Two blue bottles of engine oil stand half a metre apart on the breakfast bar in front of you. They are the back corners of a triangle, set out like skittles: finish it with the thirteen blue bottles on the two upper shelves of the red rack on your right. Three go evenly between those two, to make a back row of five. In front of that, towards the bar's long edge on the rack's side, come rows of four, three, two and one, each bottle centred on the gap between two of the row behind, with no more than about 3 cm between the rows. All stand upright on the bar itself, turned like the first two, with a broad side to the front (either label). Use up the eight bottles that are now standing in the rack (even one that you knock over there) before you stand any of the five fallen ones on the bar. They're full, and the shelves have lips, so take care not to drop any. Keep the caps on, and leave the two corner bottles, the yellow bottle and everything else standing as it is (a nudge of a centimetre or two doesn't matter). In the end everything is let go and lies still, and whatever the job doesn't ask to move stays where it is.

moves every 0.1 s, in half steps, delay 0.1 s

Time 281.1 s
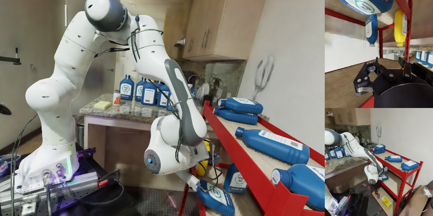C516 R569585402575518564435497576073e458476392

R535476489504510483500e517514517
R533478490503508485500
R533478493503508485500
R532476494503508485500
R527478498501506486500
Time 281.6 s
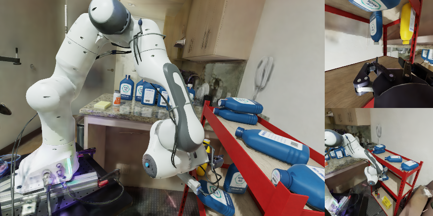C516 R572584398580512559441496581073e460478393

R523478502500502487500
R521478506498500488500
R519478507498500488500
R519478507498500488500
R518478506499500490500
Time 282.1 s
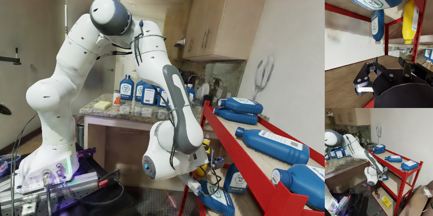C516 R573583397581509558442497582073e461479393

R515484506499498493500
R510490505
R505496503
hold
hold
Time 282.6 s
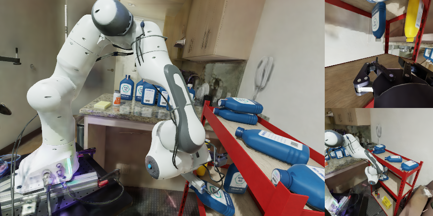C516 R575581398581507558442500581073e461479394

hold
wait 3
R518500506505504496500
R537502513510506494500
R556506520514508491500
R567514530515508490500
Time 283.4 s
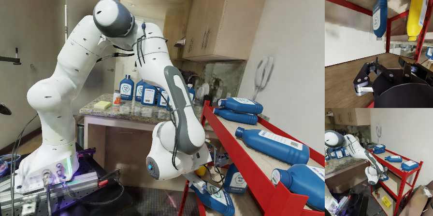C516 R578580398583504556444499583073e463481395

R573518530515506490500e556556532
R573520530515506490500e555560534
R574522529514506491500
R574522529515506493500
R574522529515506496500
